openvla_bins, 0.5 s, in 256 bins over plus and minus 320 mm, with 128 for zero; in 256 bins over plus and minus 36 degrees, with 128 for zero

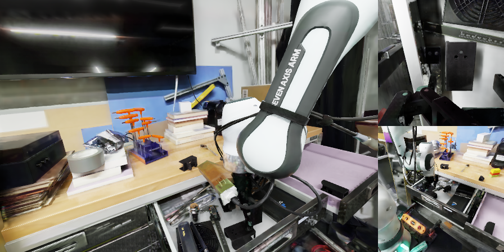R 150 270 448, 7 97 23, -32 -19 93, 72. Camera 657, -7 -97 -23

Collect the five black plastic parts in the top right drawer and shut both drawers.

128 140 132 130 126 129 219
